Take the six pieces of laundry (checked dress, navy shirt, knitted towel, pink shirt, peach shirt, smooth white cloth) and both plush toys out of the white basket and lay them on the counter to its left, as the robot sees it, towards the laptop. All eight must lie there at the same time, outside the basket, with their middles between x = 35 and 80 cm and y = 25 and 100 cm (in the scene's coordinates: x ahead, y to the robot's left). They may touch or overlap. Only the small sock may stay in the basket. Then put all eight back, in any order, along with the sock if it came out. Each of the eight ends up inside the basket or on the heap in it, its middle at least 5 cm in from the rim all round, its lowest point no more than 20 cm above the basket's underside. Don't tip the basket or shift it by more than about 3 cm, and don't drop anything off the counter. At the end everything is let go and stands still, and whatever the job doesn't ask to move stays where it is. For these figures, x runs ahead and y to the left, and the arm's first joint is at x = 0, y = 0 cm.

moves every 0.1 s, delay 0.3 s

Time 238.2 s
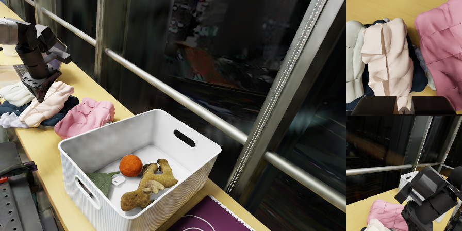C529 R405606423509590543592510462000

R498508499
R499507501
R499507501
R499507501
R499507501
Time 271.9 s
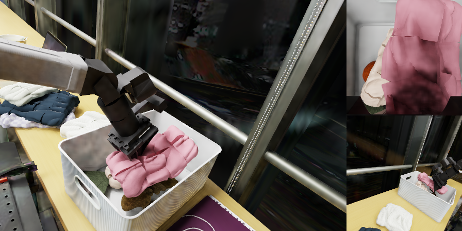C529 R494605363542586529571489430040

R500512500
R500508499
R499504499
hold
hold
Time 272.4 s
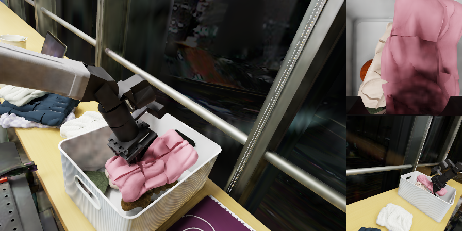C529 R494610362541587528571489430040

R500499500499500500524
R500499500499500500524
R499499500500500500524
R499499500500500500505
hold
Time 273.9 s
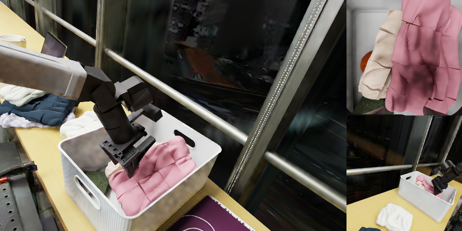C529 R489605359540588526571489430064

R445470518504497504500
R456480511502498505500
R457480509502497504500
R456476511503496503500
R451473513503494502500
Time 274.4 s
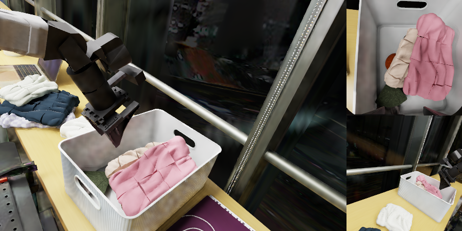C529 R475590365540585533574491433064

R459473511504495501500
R457475513503494501500
R456478512503493502500
R452479514503492502500
R460480509502494502500
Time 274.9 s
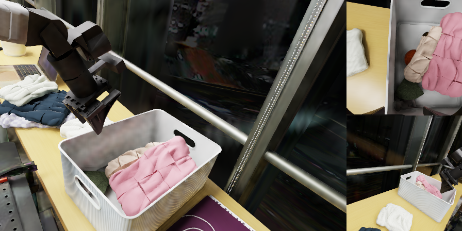C529 R462588372536585537579493439064

R457479511503493501500
R456479512503492501500
R452479513503491502500
R461478510503493501500
R459479509503493502505
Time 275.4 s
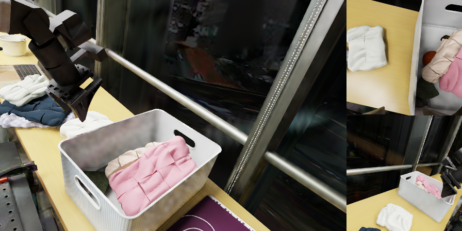C529 R449586379531586541584494447064

R457479509502493502505
R452479510502492502500
R459480506502493502500
R459478507502493502500
R459477507502493502500
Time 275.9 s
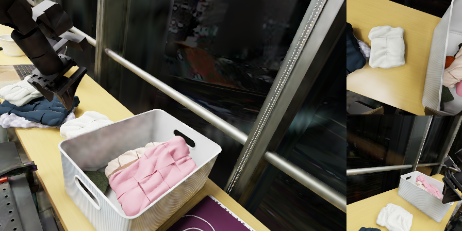C529 R436584387526585545590496457069

R456476509502492502500
R463475507503494501500
R462473511504493501500
R462472513504493501500
R459471516504492501500
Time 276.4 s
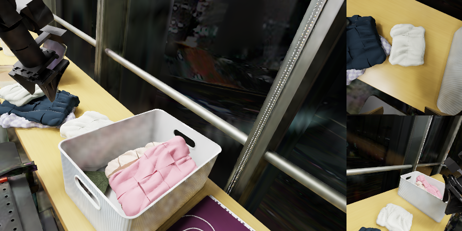C529 R421584393519586547595497468069

R466475512503494501500
R465483511501494502500
R468490508499494503500
R469493508498495503500
R473494506498495503500
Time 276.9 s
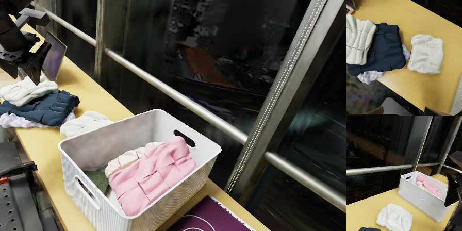C529 R407577400514583554598498478069

R475494504498496502500
R478493502498497502500
R482493501498497502500
R485493500498498502500
R487494499498498502500
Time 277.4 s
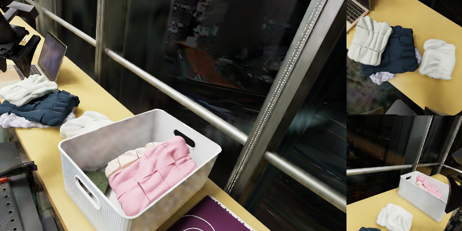C529 R399577405510583555599498484069

R486495499498498502500
R485495499498498502500
R485494500498498502500
R488494499499498502500
R491494497
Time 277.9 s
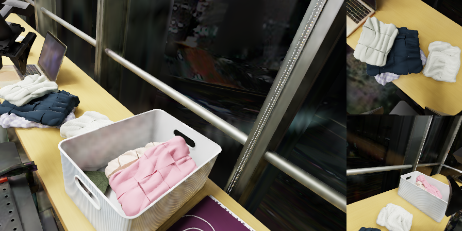C529 R395576406508583555599499487069

R493495495
R493495496
R493495496
R493495495
R494495496
R495495497
R497495499
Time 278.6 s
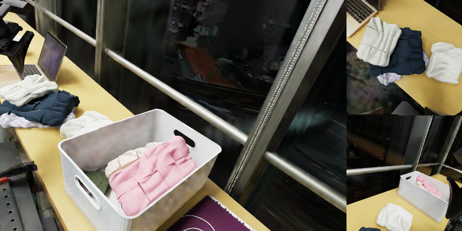C529 R394576407507584554599499488069

R498497500
R499498500
hold
hold
R496507513503501502500
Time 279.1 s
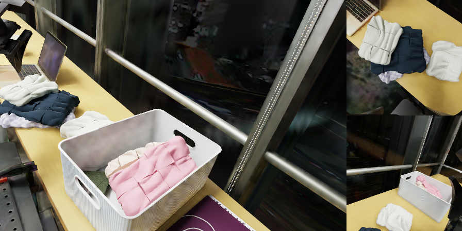C529 R393575406507584554599499488069

R494514525505502503505
R493517530506502503500
R493523540508502503500
R493524546510503504500
R493523552513503504500
R495515544512503503500
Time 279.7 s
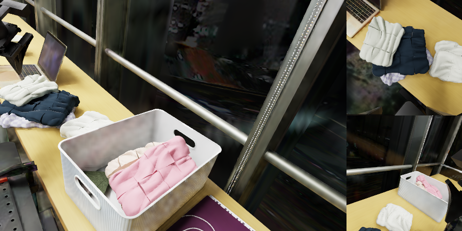C529 R391580410506584554599502486073

R495513546513502503500
R494512548514502504500
R493515554515503505500
R495514544512502504500
R493516543511502504500
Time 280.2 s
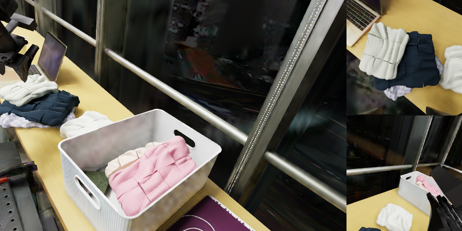C529 R388588422504580559598507483073

R493516545512502504500
R492517551514503505500
R494514542512502504500
R494518540510502505500
R494519541511502505500
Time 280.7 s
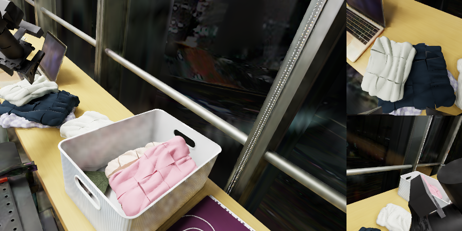C529 R385596435503575566597514481073

R493522547512502505500
R494518536510501504500
R495525529507500503500
R496531523505500503500
R498524522505500502500
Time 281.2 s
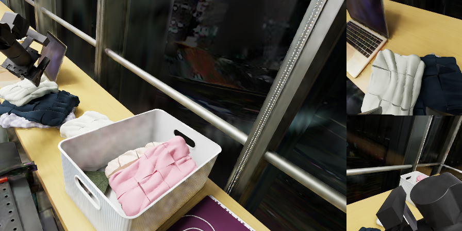C529 R383605448501570572596520479073

R500528517504500501500
R500531514502500501500
R500529513
R500531512502500500500
R500523510
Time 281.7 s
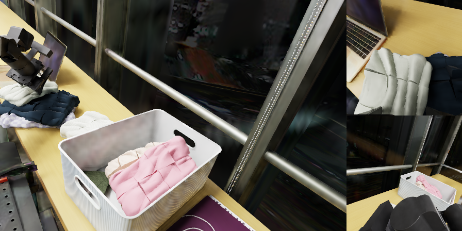C529 R382615451499570571595522479073

R500515511503500500500
R500506511504500500460
R500501511505500500460
R500502509504500500460
R500503508504500500460
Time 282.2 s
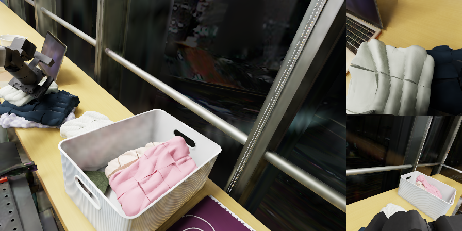C529 R382623452499571570595522478060

R500503508504500500460
R500502508504500500460
R500501506503500500460
R500493502
R500485498
